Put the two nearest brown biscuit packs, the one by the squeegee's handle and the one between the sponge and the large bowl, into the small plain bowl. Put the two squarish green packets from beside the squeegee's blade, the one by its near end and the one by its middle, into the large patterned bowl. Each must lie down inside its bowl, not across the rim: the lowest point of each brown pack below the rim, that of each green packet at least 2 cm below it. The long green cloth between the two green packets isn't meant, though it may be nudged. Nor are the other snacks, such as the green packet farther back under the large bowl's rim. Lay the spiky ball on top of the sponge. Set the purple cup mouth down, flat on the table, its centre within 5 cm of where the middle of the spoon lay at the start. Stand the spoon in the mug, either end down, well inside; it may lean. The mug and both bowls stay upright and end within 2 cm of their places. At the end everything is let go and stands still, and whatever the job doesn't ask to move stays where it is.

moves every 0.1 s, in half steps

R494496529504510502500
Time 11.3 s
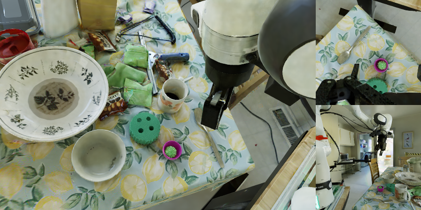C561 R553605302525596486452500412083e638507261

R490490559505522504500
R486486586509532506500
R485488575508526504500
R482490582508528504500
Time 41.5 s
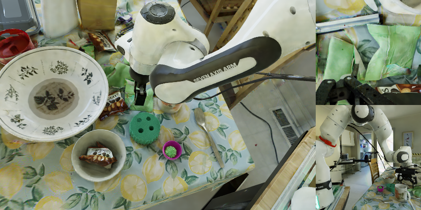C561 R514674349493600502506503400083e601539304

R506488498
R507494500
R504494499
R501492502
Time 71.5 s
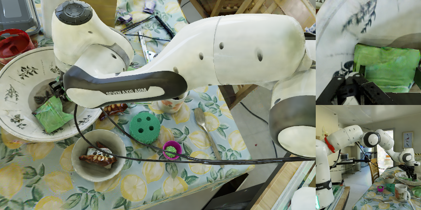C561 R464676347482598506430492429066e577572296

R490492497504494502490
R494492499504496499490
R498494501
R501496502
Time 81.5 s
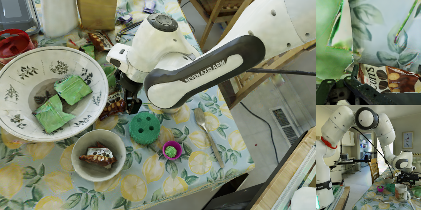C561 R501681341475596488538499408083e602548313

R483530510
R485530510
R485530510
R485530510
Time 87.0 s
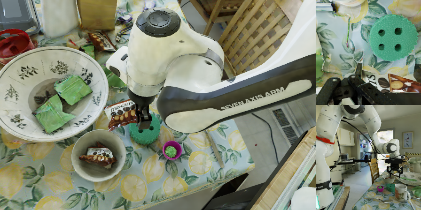C561 R513658321497600499519499402075e607525290

R458492407500534500490
R460492413500534500490
R460496416500532500490
R462500419500532500490
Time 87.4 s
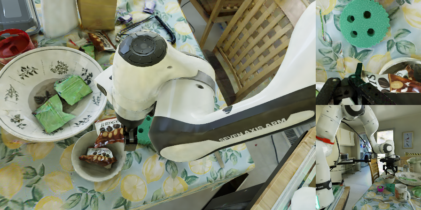C561 R508658306497600499505499400075e604524286

R460502423500530500490
R465502437500526500490
R467514450500522500490
R470524465500520500490
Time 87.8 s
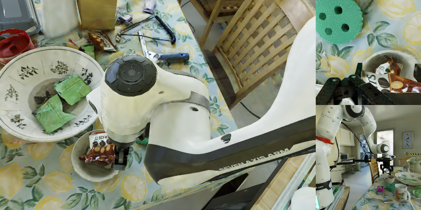C561 R505658296497600500495499400075e601525282

R471532477500518500490
R470536482500516500490
R468534486500512503490
R465532493500510503490
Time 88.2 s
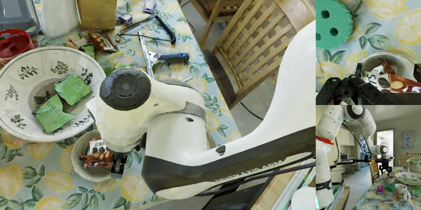C561 R505661292498600499490499401075e599526281

R467532499501506504490
R468532503501506504490
R469532505501504504490
R469532505502504503490
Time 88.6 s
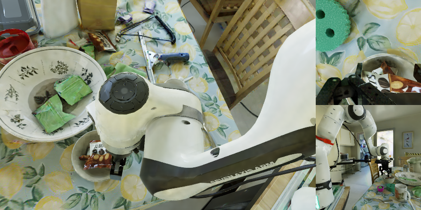C561 R504664292499600499489499401075e598527282

R469526505502504503490
R470520502503504505490
R470516502502504506490
R470512502502504506490
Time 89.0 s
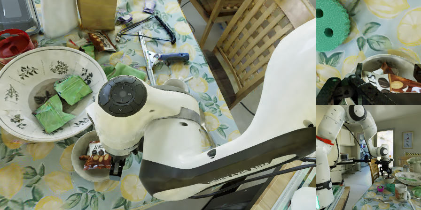C561 R504665292498600499490499401075e597528282

R472512503501506504490
R473512504501506504490
R477512502
R482510503
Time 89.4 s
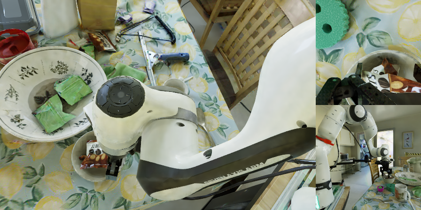C561 R502666292497600499487499401075e596529282

R488506501
R496502501
hold
R503496500
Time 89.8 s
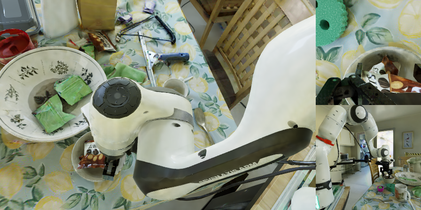C561 R500667292496600499487499401074e595530283

R503496500
R503496500
R504496499
R504496499
R504496499
R504496499
R504496499
R504496499
R504496499
R504496499
R504498499
R504498499
R504498499
R504500499
R504498499502498499514
R504498499502498499509
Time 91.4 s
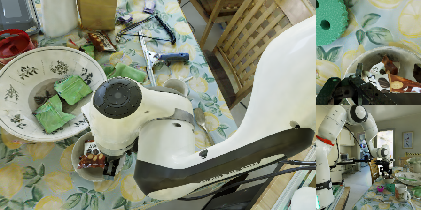C561 R500667292496600500487499401078e595530282

R503498500500500500509
R503496500
R501480502
R500464500
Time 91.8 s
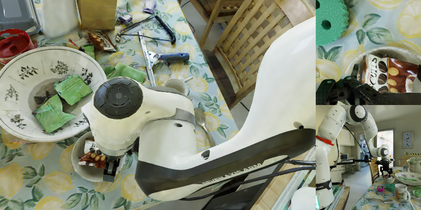C561 R500666292496600500487500401083e596529282

R512440503
R526420506
R556428509
R579440515
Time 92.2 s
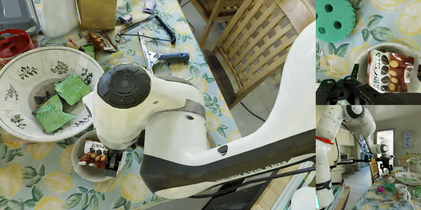C561 R503656294495600502486502401083e601524280

R578462513495498496500
R589478510496512498500
R592488505497526500500
R569492500498524501500
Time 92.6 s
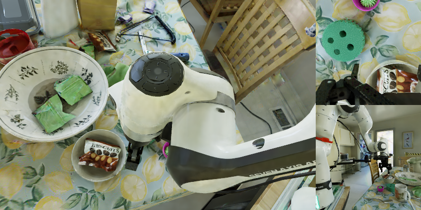C561 R515653297498600503480502402083e609518277

R571492503501532504500
R575490505502540506500
R560492504500534507500
R566490507501536509500
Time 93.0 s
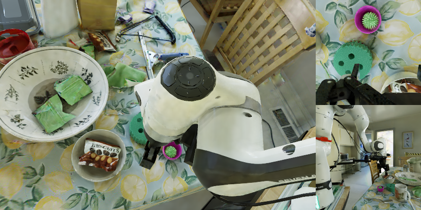C561 R526652298498600505465504406083e616514273

R572488508501542509500
R556490507501534509500
R565490508501536509500
R572490508503540510500
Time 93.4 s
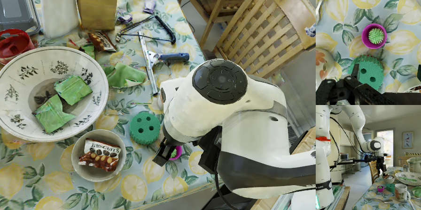C561 R536652300497600508450506414083e622511269

R553492506501532509500
R562496507503534508500
R566500510504538509500
R575512513503540510500
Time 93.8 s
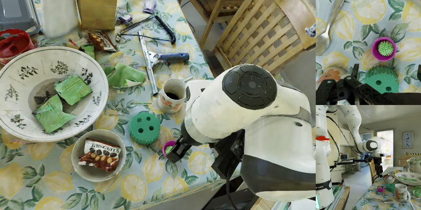C561 R546652301497599510435506424083e628509266

R583522517505540511500
R584530518505538511500
R583534520507538510500
R580534519505538511500
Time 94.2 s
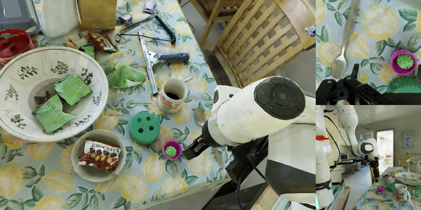C561 R560657302496599513422505438083e632508264

R578534520505536511500
R553522516504526509500
R546520516503524508500
R538516515503522508500
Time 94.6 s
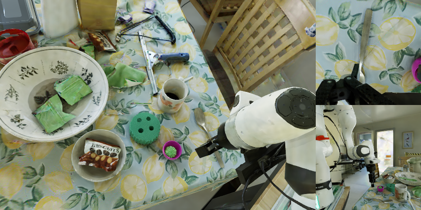C561 R571662304495599516414504450083e634508265

R536516516503522508500
R524512513503516508500
R518512512503514508500
R511510509502512506500
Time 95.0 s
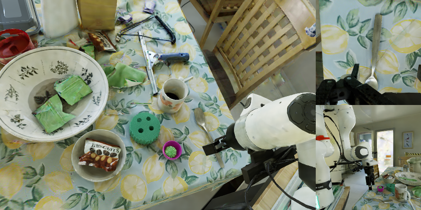C561 R577664305495598518410503457083e634508266

R509510509500512507500
R506512508499510506500
R503512508499508506500
R496510505499506506500
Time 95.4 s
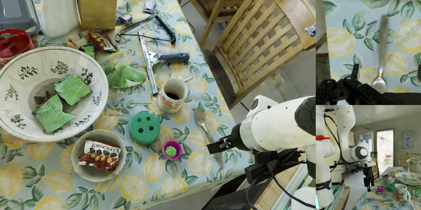C561 R581665306495598520408503462083e635508267

R495512503496506505500
R495514503496506505500
R495514503496506505500
R492512503496504505500
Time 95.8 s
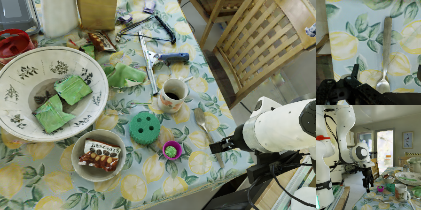C561 R582666306494598521407502464083e635508268

R486510505496504505500
R483508504
R482506506
R480506507
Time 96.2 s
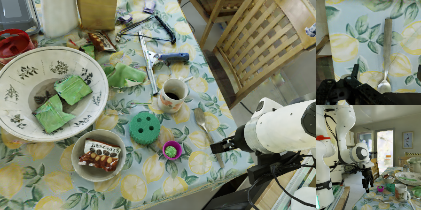C561 R583666306494598521406501465083e635508269

R483506507
R485506506
R490504503
R494502502
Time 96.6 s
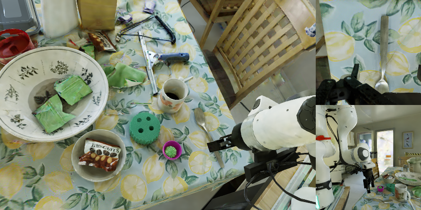C561 R581667307493598519406500465083e633508272

R497500500
hold
hold
R503498500
R503498500
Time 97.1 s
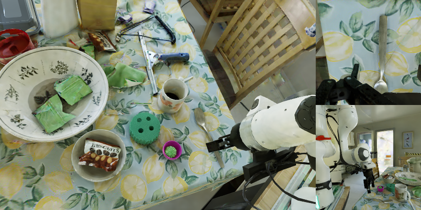C561 R580667307493598519406500465083e633509272

R503498500
R503498500
R503498500
R503498500
R503498500
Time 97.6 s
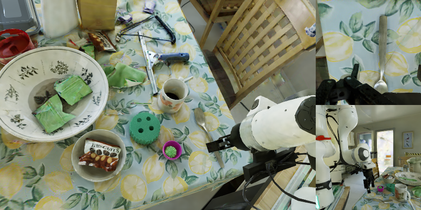C561 R580667306492598519406500465083e633509272

R503498500
R503498500
R503498500
R503498500
R503498500
R504498502
R504502502502500499460
R503510505502502499460
R503514505500502500460
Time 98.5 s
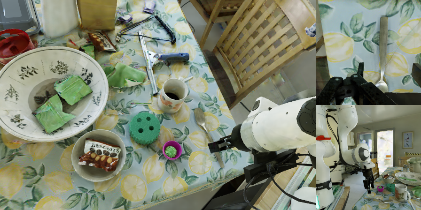C561 R581667306492598520406500465066e633509272

R501518509499502498463
R497524510499502498473
R494528509496502498481
R494532509496502498491
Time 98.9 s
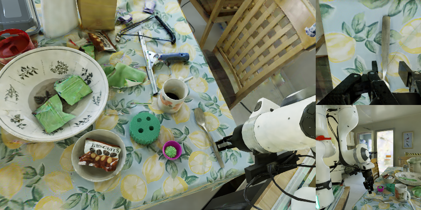C561 R582668307492597521406499466034e632509274

R493536510
R494534509
R494536509
R494536509
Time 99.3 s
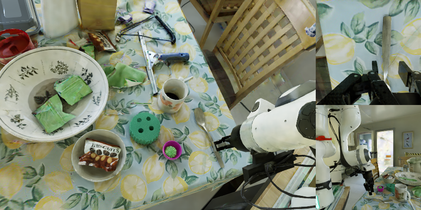C561 R582671307492598520406499466034e631510278

R494536509
R491536509
R491538509
R491536509
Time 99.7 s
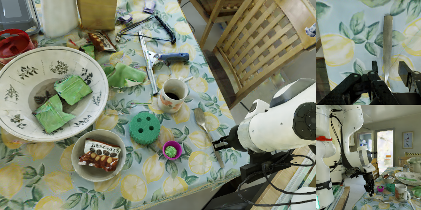C561 R581673308492598520406499466034e629512282

R493538507
R493538507
R493538507
R493538507
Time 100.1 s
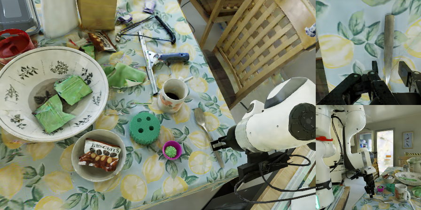C561 R581676309492598520406499466034e627514286

R493538507
R493538505
R493532505
R495528503
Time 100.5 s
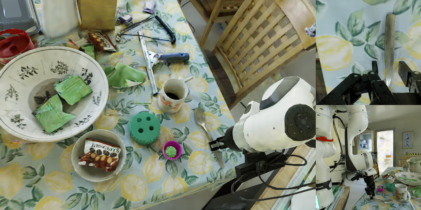C561 R581678309492598520406499466034e625515289

R495524503
R497520502
R497518502498502497466
R497518502499502496466
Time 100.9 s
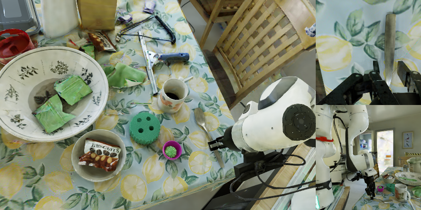C561 R581679309492598520406499466026e625516290

R496516501499502498469
R496514498499502498478
R499512496499500498487
R504512495
